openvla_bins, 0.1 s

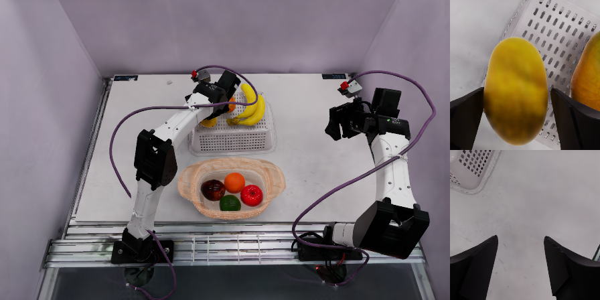R 354 -77 894, -31 -27 91, 90 -38 20, 56. L -71 -136 1024, -36 -15 92, 87 -41 27, 80. Camera 959, -2 -50 -86

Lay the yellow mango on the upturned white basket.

128 128 128 128 128 128 172 128 128 128 128 128 128 242
